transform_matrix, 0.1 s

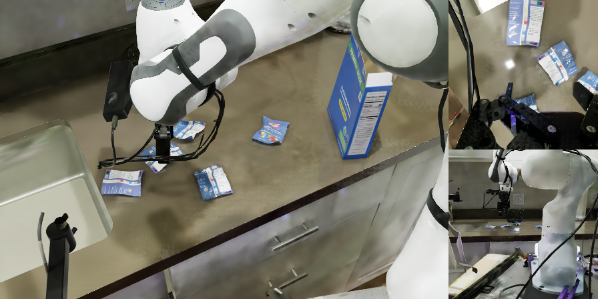R 438 364 99, 5 9 -100, 99 -12 4, 88. Camera -243 352 824, 66 -11 -74, -16 -99 0
matrix: 0.116 0.992 0.047 0.438 0.989 -0.119 0.086 0.364 0.091 0.037 -0.995 0.099; gripper: 0.088

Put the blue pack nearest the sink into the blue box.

matrix: 0.118 0.993 0.030 0.431 0.974 -0.121 0.190 0.400 0.192 0.007 -0.981 0.078
